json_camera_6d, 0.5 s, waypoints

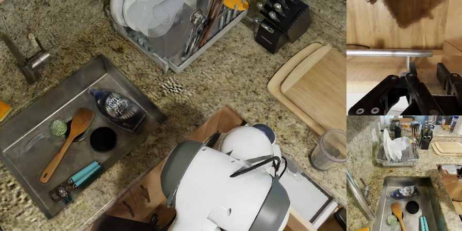R 237 200 1256, 2 43 90, -69 -65 33, 36. Camera 1319, 0 -44 -90
{"arm": {"position": [0.237, 0.200, 1.256], "rotation": [-0.725, 0.626, -0.289, -0.689, -0.648, 0.326], "gripper": 0.036}}

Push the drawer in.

{"arm": {"position": [0.241, 0.190, 1.242], "rotation": [-0.737, 0.604, -0.303, -0.676, -0.664, 0.321], "gripper": 0.036}}
